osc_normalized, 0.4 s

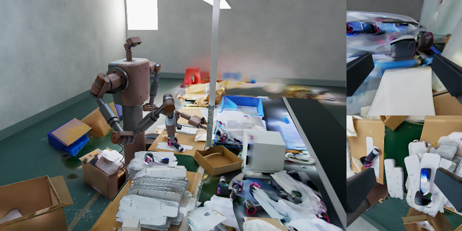R 460 -341 262, -4 40 -91, 23 -89 -40, 78. L 561 215 110, 95 -14 -27, -13 -99 7, 78. Camera 944 -1676 907, -32 88 -34, 94 34 0

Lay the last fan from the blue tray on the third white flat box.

[0.000, 0.000, 0.000, 0.000, 0.000, 0.000, -0.99, 0.008, 0.000, -0.054, -0.021, -0.055, 0.003, -1.00]
